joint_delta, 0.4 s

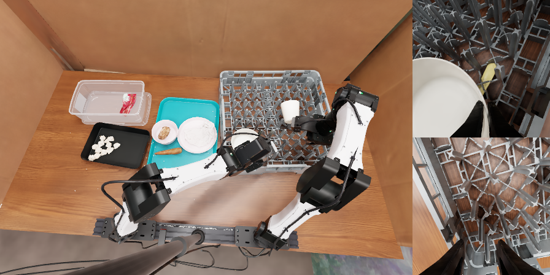R joints -26 116 113 -90 -3 -103, 344 -407 190, -1 3 -100, 98 -20 -1, 28. L joints -60 120 92 -22 -9 6, 298 -216 133, 44 -48 -76, -85 -49 -18, 7. Camera 35 -36 872, 40 2 -92, 6 -100 1

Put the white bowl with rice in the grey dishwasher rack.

R500500500500500500499 L501499502493507497541
